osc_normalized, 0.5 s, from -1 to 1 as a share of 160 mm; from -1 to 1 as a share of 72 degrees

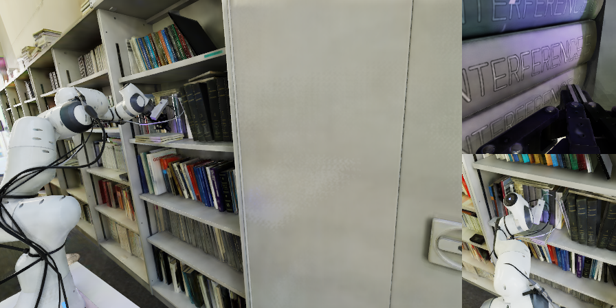R 770 307 491, 68 -3 -74, -74 -1 -68, 0. Camera -131 -813 611, 79 58 -21, 58 -81 -8

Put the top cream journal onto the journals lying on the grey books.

[-0.094, -0.015, -0.060, 0.003, 0.063, 0.002, 1.00]
